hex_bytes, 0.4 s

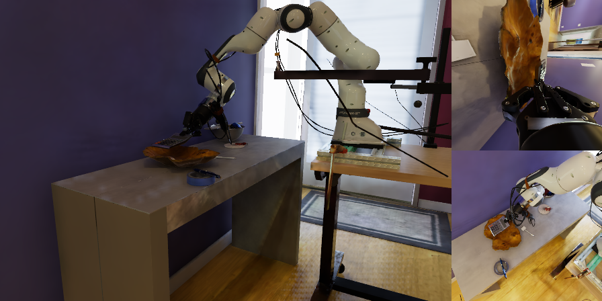R -174 231 1334, -51 52 -69, -31 -86 -41, 10. Camera 336, 0 22 98, 100 -1 0

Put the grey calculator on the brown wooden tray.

80678483D800800800FFF
